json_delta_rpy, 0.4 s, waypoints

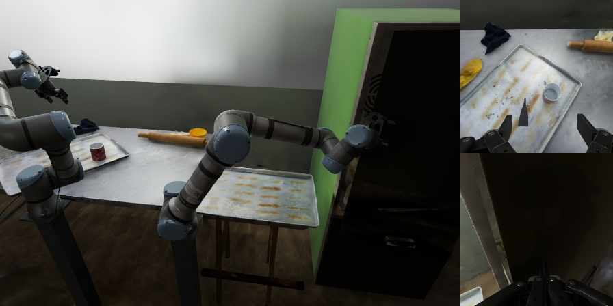R 205 -1159 417, 75 -49 -43, -55 -84 0, 0. L 377 409 433, 48 1 -88, 1 -100 0, 88. Camera -880 -711 965, 85 13 -52, 15 -99 0

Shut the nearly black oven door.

{"right": {"position": {"x": 34.9, "y": 5.9, "z": 0.2}, "rotation": {"roll": 0.0, "pitch": -0.1, "yaw": 0.0}}}
